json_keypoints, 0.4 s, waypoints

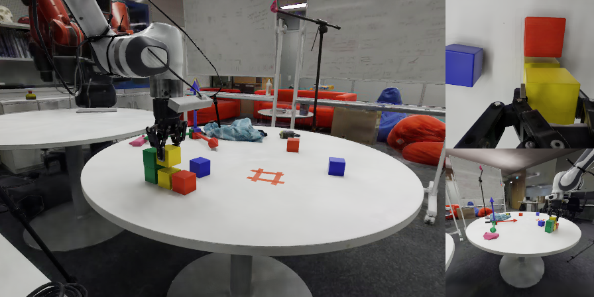R 538 -21 92, 0 1 -100, -100 0 0, 51. Camera 26 -580 333, 78 56 -28, 59 -81 1
{"arm": {"points": [538.4, -23.0, 212.2, 573.8, -21.4, 92.2, 503.1, -21.6, 92.2]}}

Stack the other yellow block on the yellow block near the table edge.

{"arm": {"points": [539.6, -21.9, 211.8, 554.7, -22.1, 91.8, 523.7, -21.9, 91.9]}}
